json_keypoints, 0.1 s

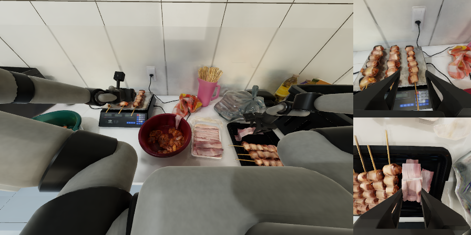R 406 -377 91, 0 12 -99, 100 -6 -1, 38. L 579 335 217, 87 -10 -49, -12 -99 -2, 57. Base. Camera 64 62 539, 70 -1 -71, 0 -100 1
{"right": {"points": [406.4, -392.1, 210.4, 377.2, -375.4, 91.6, 435.1, -378.7, 91.1]}, "left": {"points": [474.4, 346.8, 275.1, 574.1, 297.0, 216.1, 583.2, 373.7, 217.4]}, "base": [0.0, 0.0, 0.000]}

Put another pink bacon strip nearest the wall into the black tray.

{"right": {"points": [404.0, -418.9, 186.6, 378.1, -405.9, 67.2, 430.8, -408.7, 67.2]}, "left": {"points": [474.5, 346.7, 275.3, 574.1, 296.4, 216.3, 583.3, 374.2, 217.6]}}
